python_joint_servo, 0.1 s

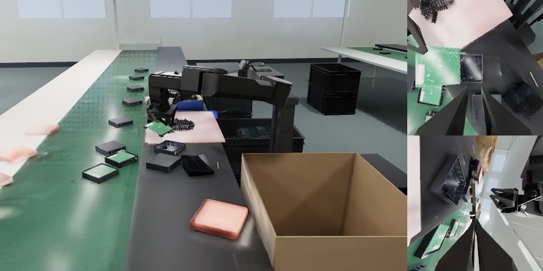R joints -77 21 93 -63 25 -15 -54, 526 52 116, -17 96 -21, -24 17 96, 2. L joints 105 -33 -104 68 13 -89 26, 470 194 151, -23 -36 -91, -83 55 -1, 24. Camera 475 1723 650, -10 -93 -34, -99 10 0
right.servo_j([-1.342, 0.359, 1.626, -1.093, 0.433, -0.268, -0.938])
right.gripper.move(0.002)
left.servo_j([1.838, -0.577, -1.813, 1.196, 0.231, -1.559, 0.447])
left.gripper.move(0.024)

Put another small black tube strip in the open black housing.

right.servo_j([-1.315, 0.352, 1.631, -1.098, 0.447, -0.289, -0.922])
right.gripper.move(0.000)
left.servo_j([1.902, -0.570, -1.962, 1.215, 0.255, -1.483, 0.511])
